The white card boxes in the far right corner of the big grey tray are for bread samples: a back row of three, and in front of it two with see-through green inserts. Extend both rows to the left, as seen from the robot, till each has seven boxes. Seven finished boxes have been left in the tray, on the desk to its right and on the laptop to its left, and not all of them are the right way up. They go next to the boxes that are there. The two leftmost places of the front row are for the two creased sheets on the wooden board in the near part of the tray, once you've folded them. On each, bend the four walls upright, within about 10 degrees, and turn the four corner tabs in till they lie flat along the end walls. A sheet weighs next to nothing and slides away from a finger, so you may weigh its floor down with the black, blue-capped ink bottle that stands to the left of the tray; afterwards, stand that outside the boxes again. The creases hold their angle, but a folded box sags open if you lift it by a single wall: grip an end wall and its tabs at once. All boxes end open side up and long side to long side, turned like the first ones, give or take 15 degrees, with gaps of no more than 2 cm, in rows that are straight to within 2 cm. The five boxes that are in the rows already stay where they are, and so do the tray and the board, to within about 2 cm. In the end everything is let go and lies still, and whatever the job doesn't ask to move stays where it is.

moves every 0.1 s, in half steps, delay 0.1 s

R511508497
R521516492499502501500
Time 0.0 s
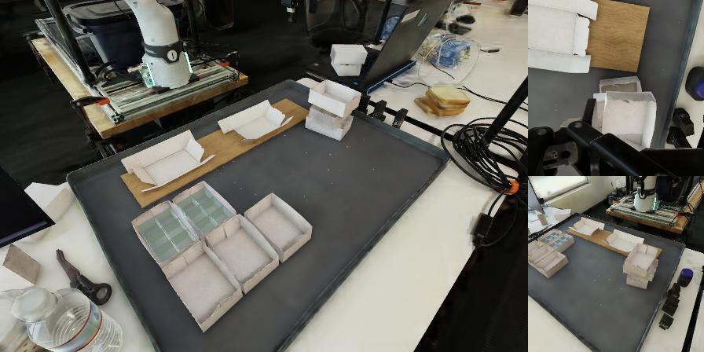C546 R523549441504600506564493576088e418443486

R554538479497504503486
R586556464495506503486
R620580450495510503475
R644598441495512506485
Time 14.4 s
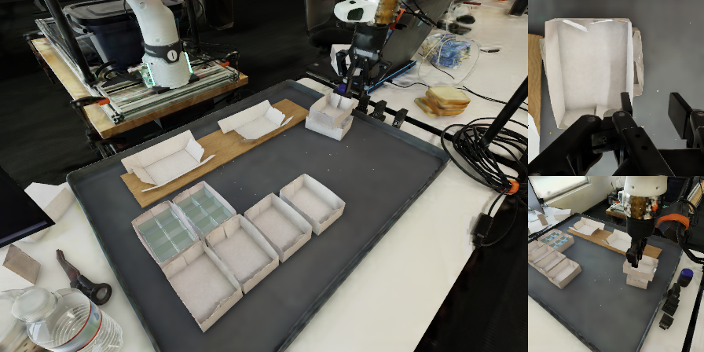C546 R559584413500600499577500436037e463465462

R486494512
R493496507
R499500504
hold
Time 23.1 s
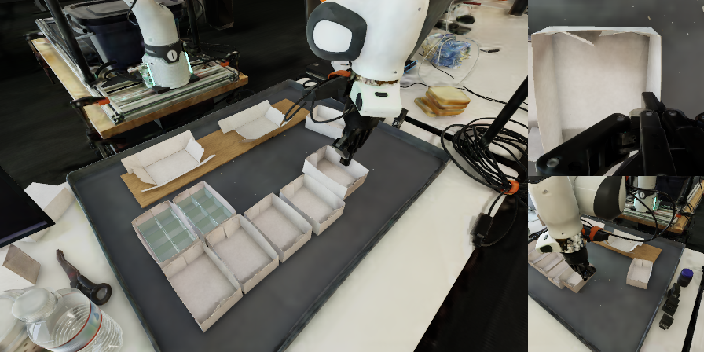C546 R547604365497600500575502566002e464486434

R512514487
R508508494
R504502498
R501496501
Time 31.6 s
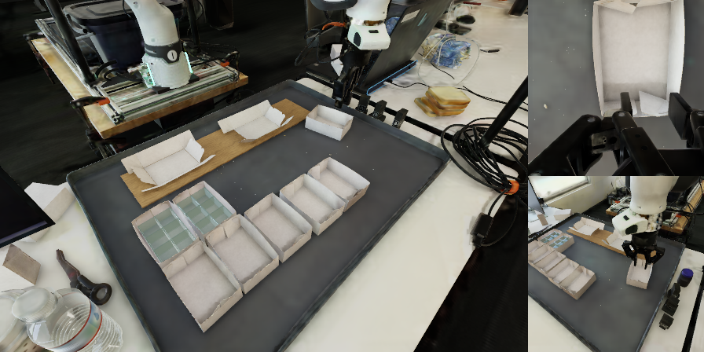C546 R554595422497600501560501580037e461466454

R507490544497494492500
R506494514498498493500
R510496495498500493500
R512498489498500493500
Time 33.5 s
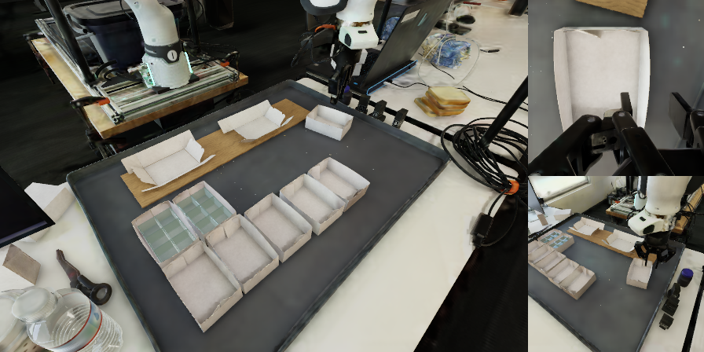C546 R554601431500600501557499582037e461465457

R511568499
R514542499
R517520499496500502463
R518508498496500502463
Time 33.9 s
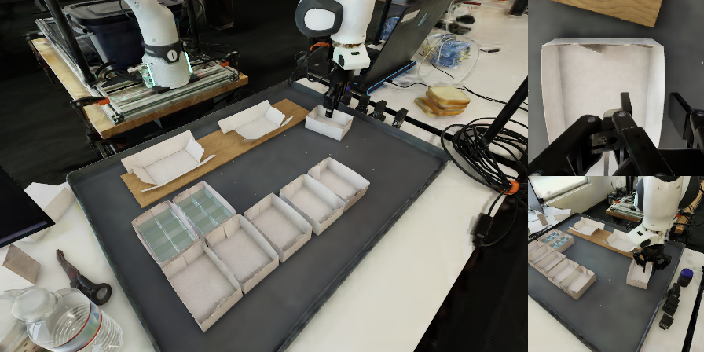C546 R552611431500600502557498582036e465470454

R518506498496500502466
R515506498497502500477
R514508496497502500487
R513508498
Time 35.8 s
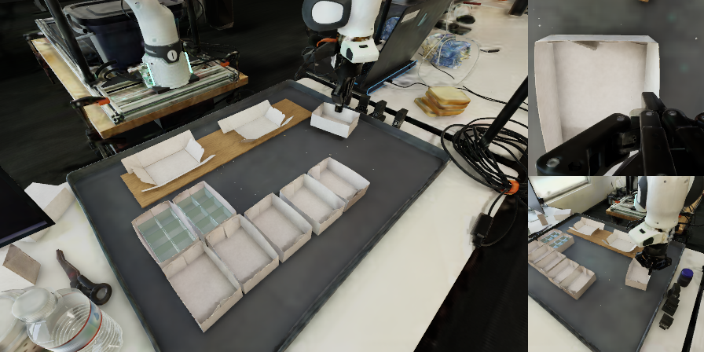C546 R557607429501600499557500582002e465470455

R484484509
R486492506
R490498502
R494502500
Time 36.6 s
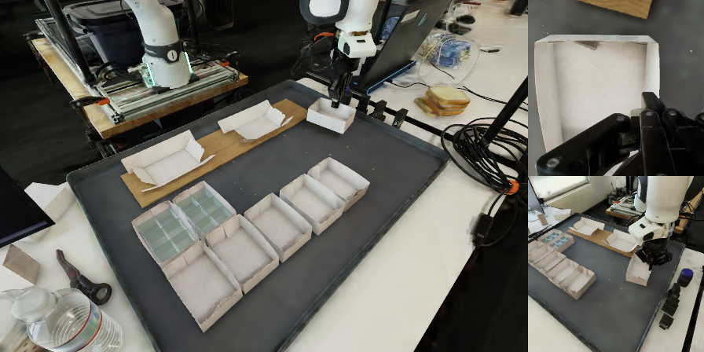C546 R554604431500600500557500582002e463467456

R506502500
R507502498
R507502498
R507502498
R507502498
R507502498
R505502497
R504502498
R504502498
hold
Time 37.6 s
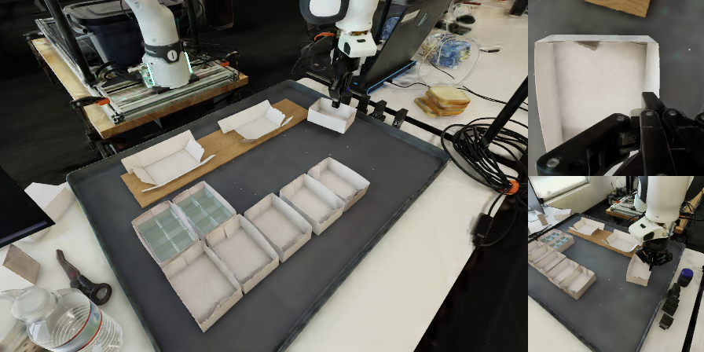C546 R555604431500600500557500582002e463467456

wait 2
R505500486
R508498473500504500498
R516492434500510500498
R523486400500514503498
R529480362502518504498
R535476338502522504498
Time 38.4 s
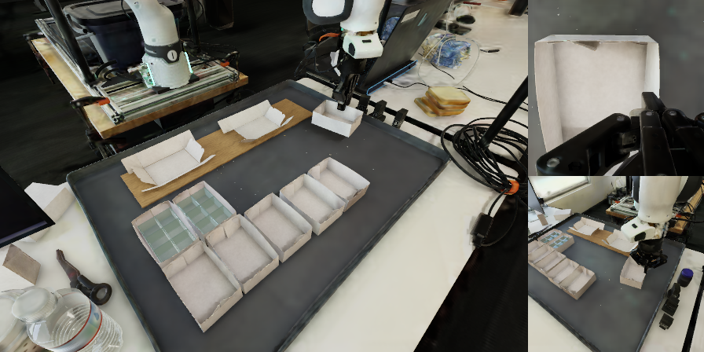C546 R557602422502600499561499579002e464469453

R540474329503524505498
R544476328503524505498
R543484350504522504498
R541492373504518504498
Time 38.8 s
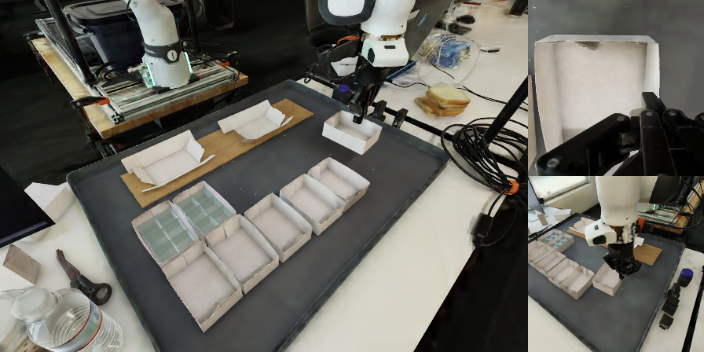C546 R562596396502600499570499571002e466476446

R529522416503512505498
R520546445503508505498
R510572474503504505498
R501584487503502505498
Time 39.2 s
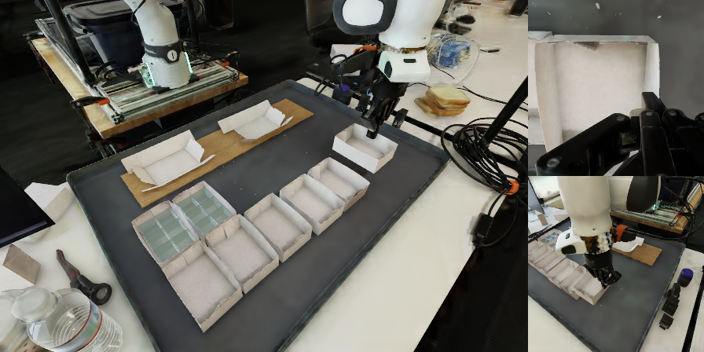C546 R566598382503600500575498566002e469485440

R497576492
R498562490
R502536489
R502516489
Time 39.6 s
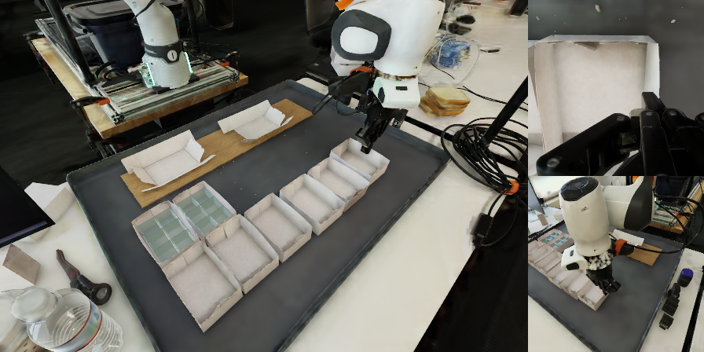C546 R565609382501600502575498566002e472492438

R504504490
R502500491
R500500492
R498502493
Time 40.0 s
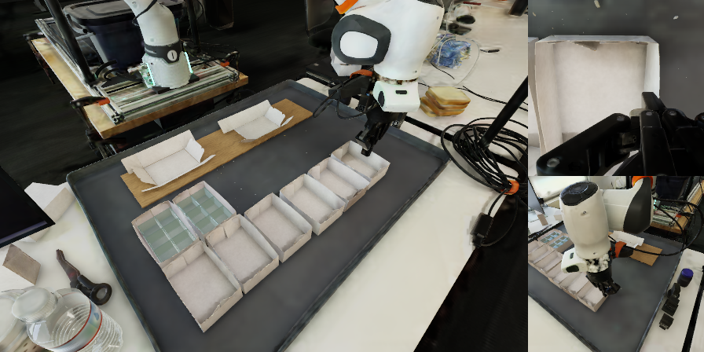C546 R566610381501600502575498566002e472494438

R498504496
R499504499
hold
hold
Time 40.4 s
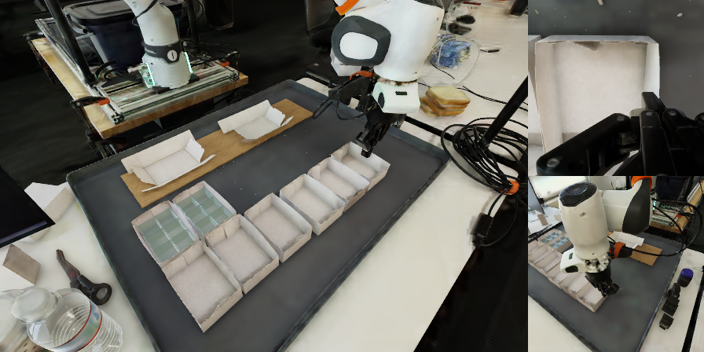C546 R566610381501600501575498566002e472494438

hold
hold
hold
hold
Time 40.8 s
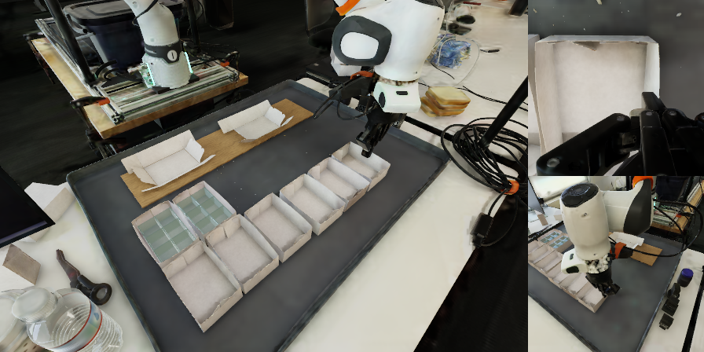C546 R566610381501600501575499566002e473494438

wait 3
R497498500500500500530
R497498500500500500530
R497498500500500500527
R497498500500500500517
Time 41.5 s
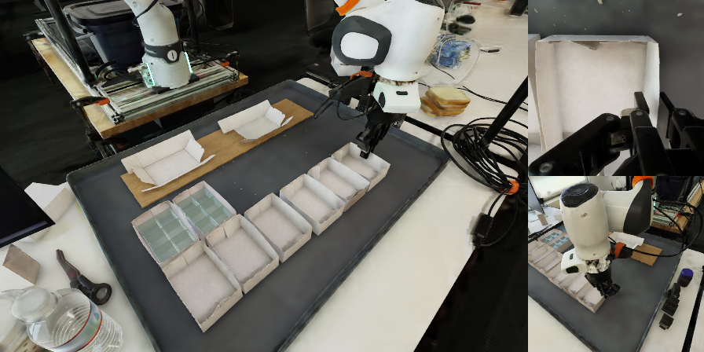C546 R566610381501600501575499566020e473494438

R497498500500500500507
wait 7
R497484500
R497470500
R497444506
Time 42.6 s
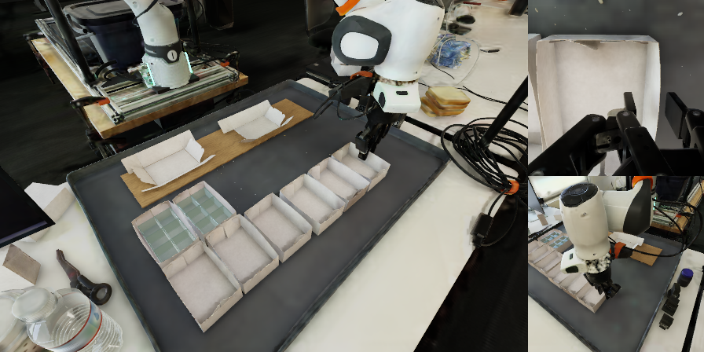C546 R566610380501600501575499566032e473494438

R496422513
R492428544501494499500
R490442577503488494500
R486460627502480489511
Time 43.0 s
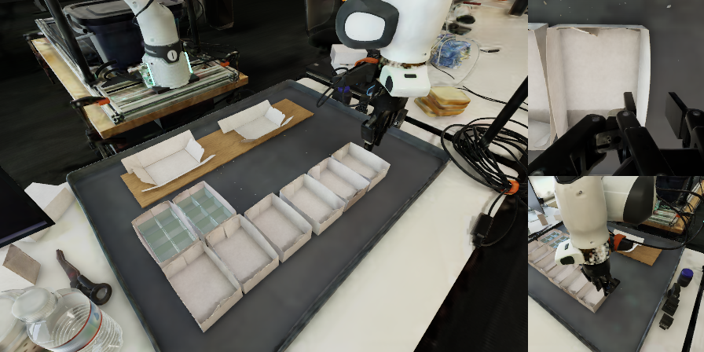C546 R567601381502600500575499567032e471489440

R485472661500472482511
R480476684496468478515
R472474696494466476506
R468470697493466475512
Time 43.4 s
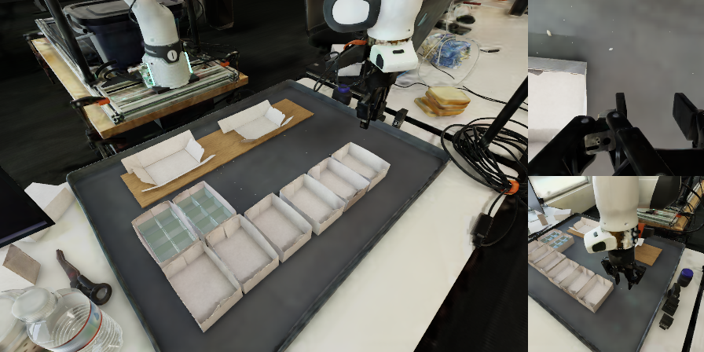C546 R569598402511599501565492575047e466477446

R465466695492466476507
R465464689490466475514
R469464684489466474507
R472464681486466474513
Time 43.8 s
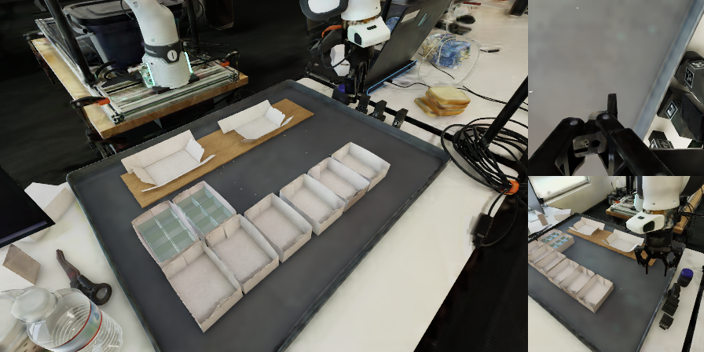C546 R568595432523597501550487586061e461465455

R476464680486466474506
R479462680486470474512
R481462679486472474507
R484460676484472473514
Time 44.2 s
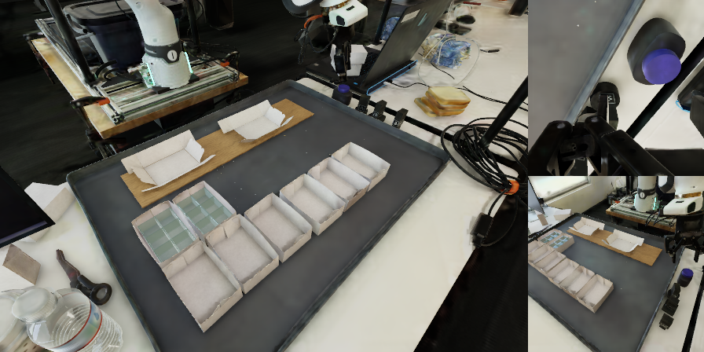C546 R566592460534594501532488594074e457459467

R488462661486476474507
R491466624492482479507
R495470608492484482500
R499472585493488483500
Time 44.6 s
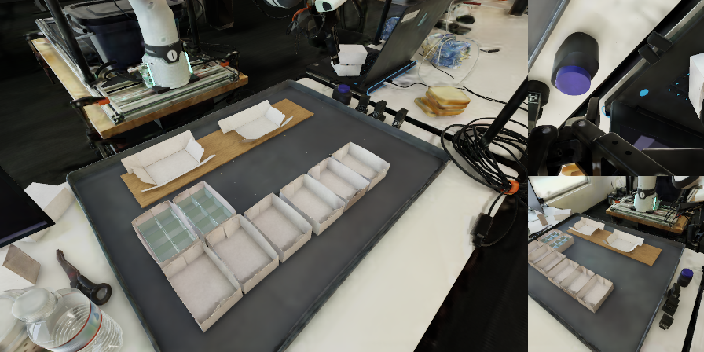C546 R564589484544590499518492598084e456456482

R501474592492486482500
R501476592493486483500
R500478610492484485500
R505480620489484482500
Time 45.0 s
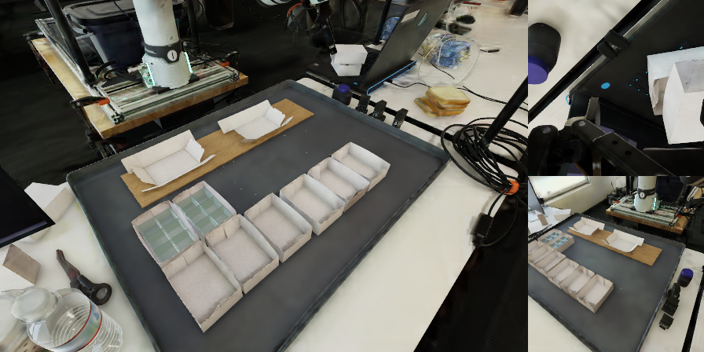C546 R563585497550587499510496599084e454455494

R508486602491486484500
R512490583492488485500
R514494545495492488500
R518494513495496490500
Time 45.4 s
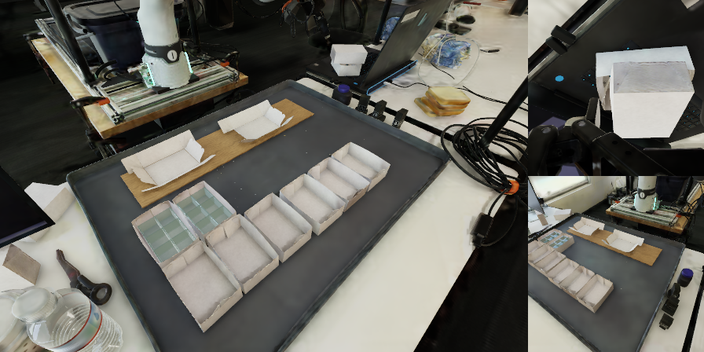C546 R561583513554584500503499600084e450455506

R518494498497500492500
R517492496498500493500
R516492503500498494500
R513494509500498494500
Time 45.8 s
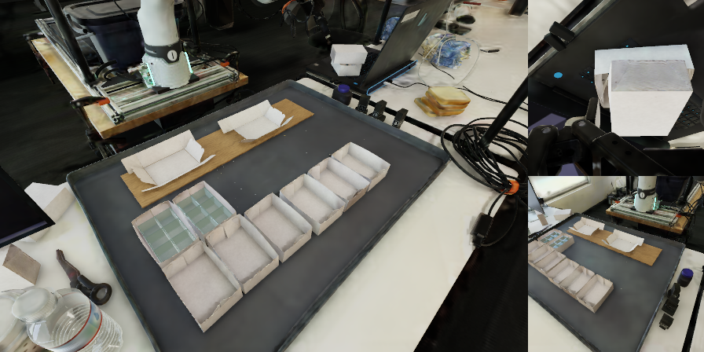C546 R562583513555583499503500600084e450456509

R512496508
R510498507
R507500504
R507498501
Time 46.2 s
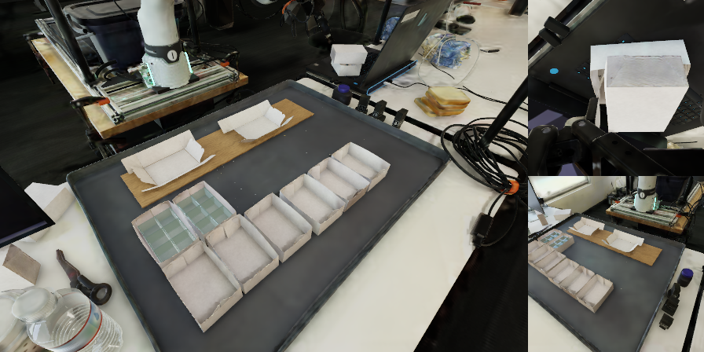C546 R562583514557582499502500600084e450457510

R507498498
R504498498
hold
hold
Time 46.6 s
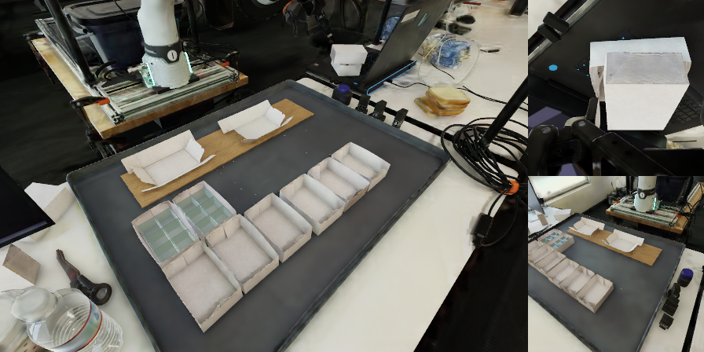C546 R563583514557582499502500600084e450457511

hold
hold
R503508500500500500490
R507516501500500500490
R514526502500500500506
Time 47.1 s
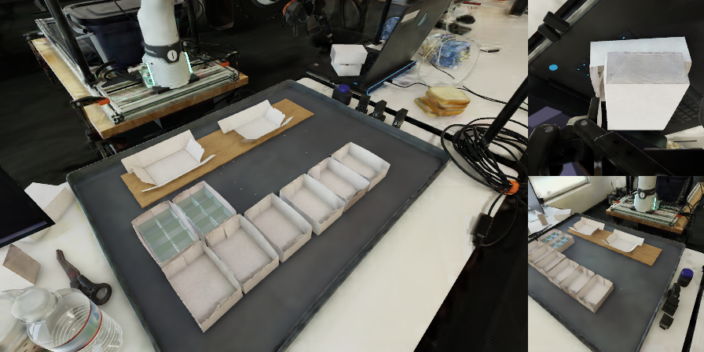C546 R563583514557582499502500600078e451457511

R520536505500502500514
R523538504503502500511
R523538507
R519528506
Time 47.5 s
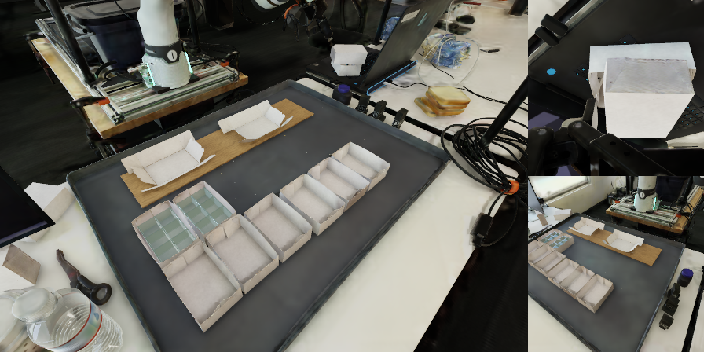C546 R565587514557582498501502600088e454460513

R514520505
R509510505
R506506505
R503504505
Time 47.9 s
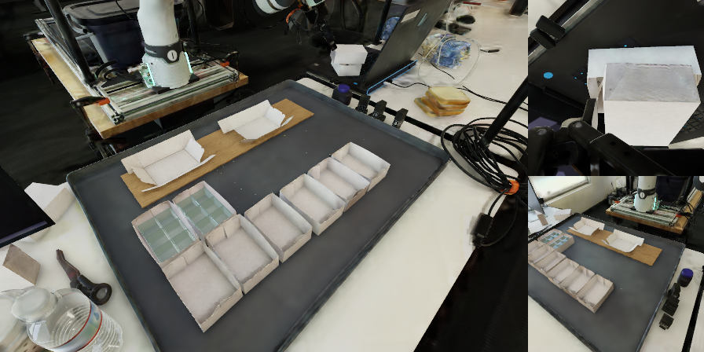C546 R567590514557582498501502600088e456462514

R503502505
R502502504
hold
hold
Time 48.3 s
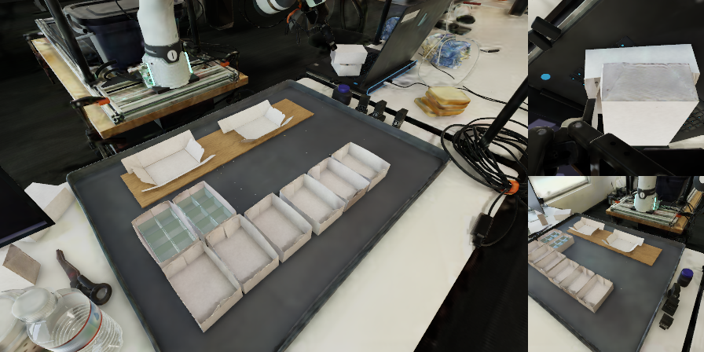C546 R567590514557582499502500600088e457462514

hold
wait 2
R503504500
R506510500
R511518499
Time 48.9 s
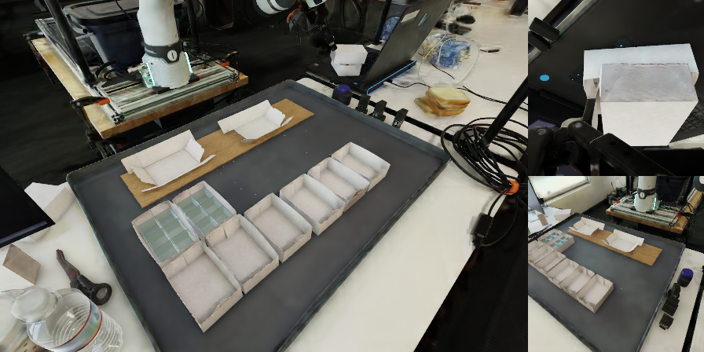C546 R567590515557582499502500600088e457463513

R517524499
R520528499
R521528500
R518524500
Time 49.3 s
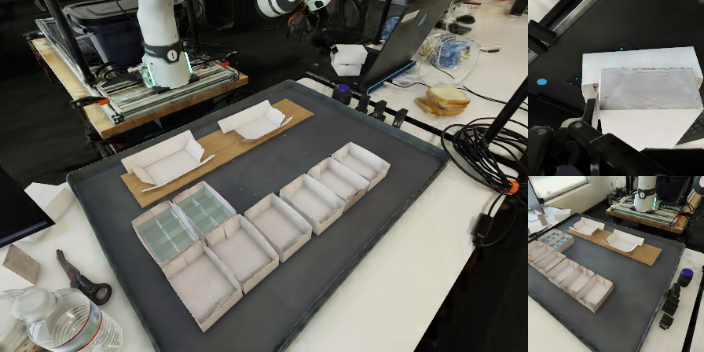C546 R569593515557582499502499600088e460465514

R516520501
R513514501
R508508500
R506504500499498499460
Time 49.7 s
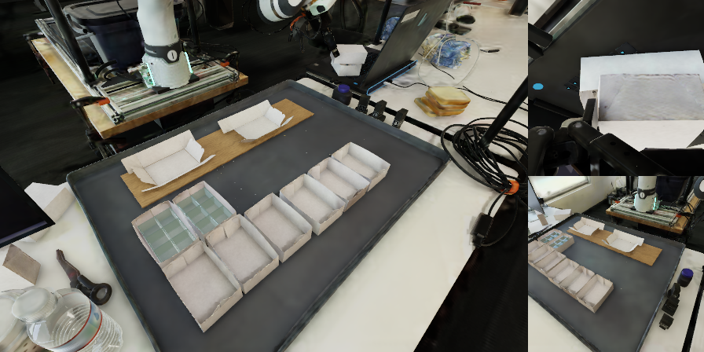C546 R571596514557582499503500600088e463467515

R503500500499498499460
R501500501499498501460
R500500500499498501460
R501500499499500501460
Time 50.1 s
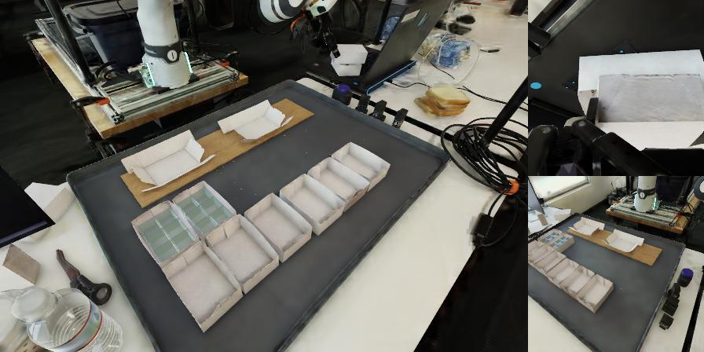C546 R572596515558582499502500600084e463468515

hold
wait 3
R499488499
R497474500
R497454500
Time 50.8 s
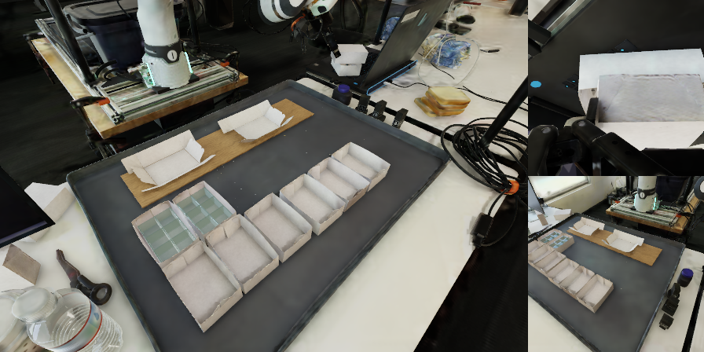C546 R572596515557582499502500600084e463467514

R494434500
R490440499
R487452499
R483472498
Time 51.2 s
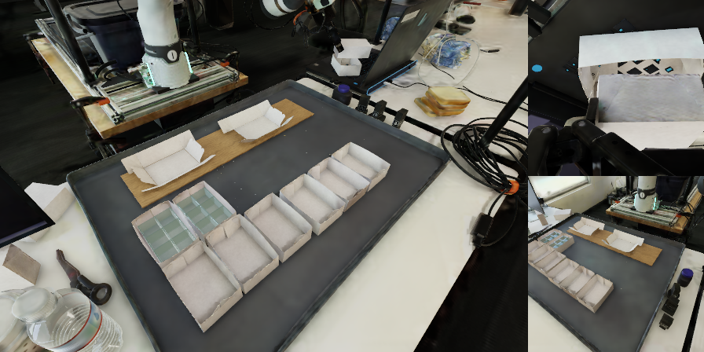C546 R574590515558581499503499600084e461465513

R479486497
R479492497
R479492497
R480490498
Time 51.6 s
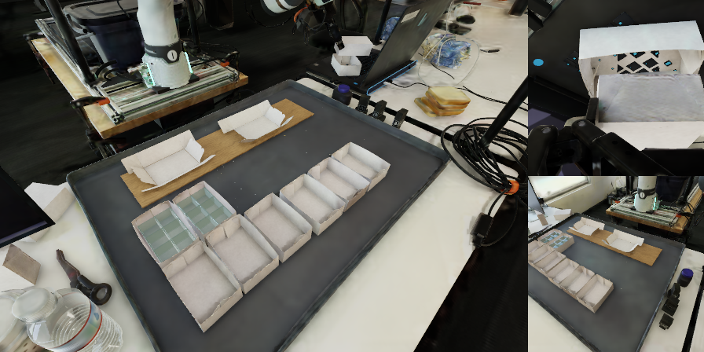C546 R574589515558582499503500600084e460464512

R484490499
R490492499
R496496499
hold
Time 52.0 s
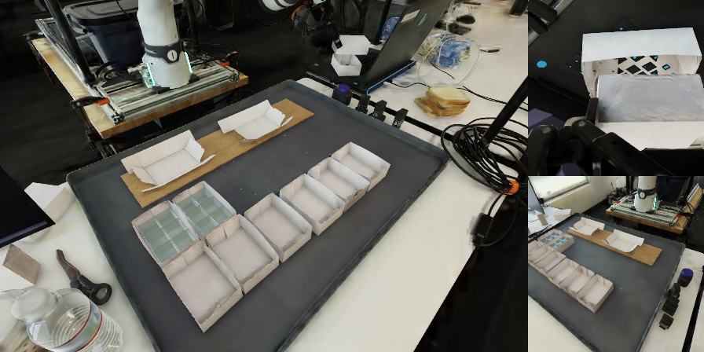C546 R571587515557582499502500600084e458462511

hold
R506502500
R506502500
R506502500
R506502500
R506502500
R506502500
R506502500
R506502500
R506502500
R504502501
R504502501
R504502501
R504504501
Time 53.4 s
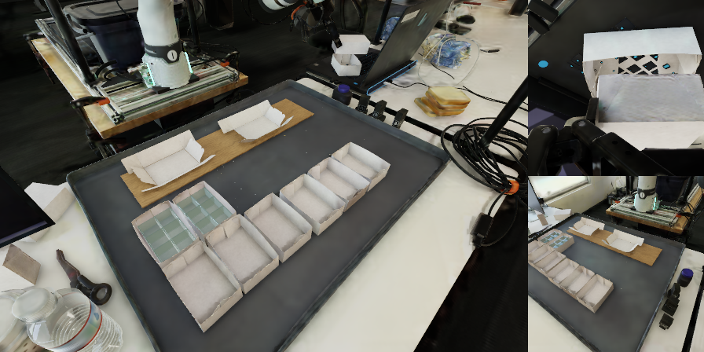C546 R571587514557582499502500600084e458462511

R501504501
hold
hold
hold
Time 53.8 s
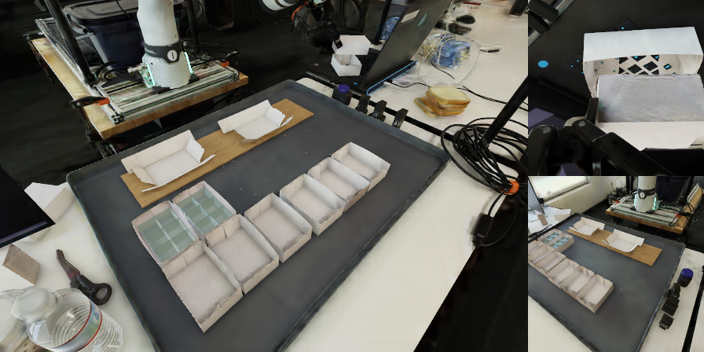C546 R571588514557582498502501600084e458462511

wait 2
R499484499
R497470497
R479454476499500510490
R459440455500500518490
R428444422498498533490
